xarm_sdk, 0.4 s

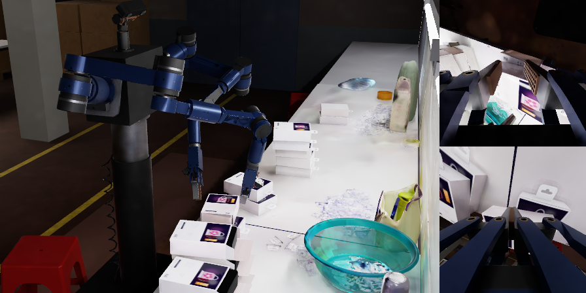R 443 -67 125, -26 26 -93, 16 -94 -30, 0. L 271 -89 121, 24 -50 -83, -13 83 -53, 35. Camera 934 -1679 946, -32 88 -34, 94 34 0
right.set_servo_cartesian([443.2, -66.5, 125.0, -161.9, 11.9, 13.6])
right.set_gripper_position(0)
left.set_servo_cartesian([271.5, -89.0, 121.4, -147.4, 7.8, -165.9])
left.set_gripper_position(395)

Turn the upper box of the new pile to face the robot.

right.set_servo_cartesian([437.4, -74.5, 128.1, -161.9, 12.7, 9.5])
left.set_servo_cartesian([275.5, -82.0, 135.6, -146.5, 8.1, -172.9])
left.set_gripper_position(561)
